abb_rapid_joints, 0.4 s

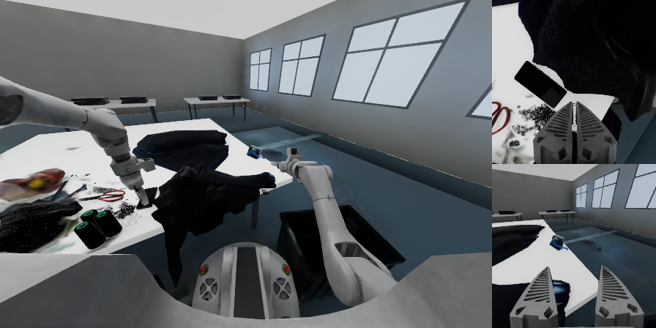R joints -68 -1 -1 -103 0 -54 1, 512 -218 147, 91 2 -42, 3 -100 1, 118. L joints -31 54 147 -71 -65 48 -46, 252 493 71, 0 -1 -100, -57 -82 0, 7. Base. Camera -240 23 587, 86 -2 -51, -1 -100 2
T_ROB_R: MoveAbsJ [-68.3,-0.7,-1.1,-102.6,0.0,-53.5,0.9], vmax, fine, tool0;
T_ROB_R: g_MoveTo 118.4;
T_ROB_L: MoveAbsJ [-30.8,53.8,147.5,-70.9,-65.4,48.0,-45.6], vmax, fine, tool0;
T_ROB_L: g_MoveTo 7.1;
Set_base [0.0,0.0,0.0];

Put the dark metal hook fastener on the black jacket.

T_ROB_R: g_MoveTo 119.0;
T_ROB_L: MoveAbsJ [-32.6,53.9,148.0,-71.5,-64.8,48.7,-46.6], vmax, fine, tool0;
T_ROB_L: g_MoveTo 4.2;
